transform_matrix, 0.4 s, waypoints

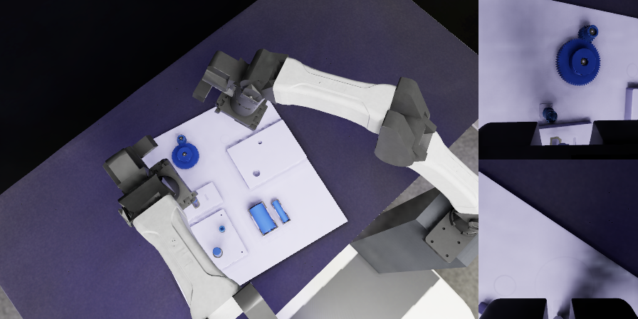R 476 -63 20, 23 7 -97, 35 -94 1, 0. L 432 157 55, 23 -37 -90, -17 -93 34, 10. Camera 236 198 880, 22 -20 -95, -68 -73 0
right matrix: 0.909 0.348 0.231 0.476 0.341 -0.937 0.071 -0.063 0.242 0.014 -0.970 0.020; gripper: 0.000
left matrix: 0.960 -0.166 0.226 0.432 -0.074 -0.928 -0.366 0.157 0.270 0.335 -0.903 0.055; gripper: 0.010

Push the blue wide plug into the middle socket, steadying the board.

right matrix: 0.908 0.348 0.233 0.476 0.341 -0.937 0.072 -0.063 0.243 0.014 -0.970 0.020
left matrix: 0.964 -0.159 0.211 0.429 -0.073 -0.927 -0.367 0.158 0.254 0.339 -0.906 0.050; gripper: 0.000
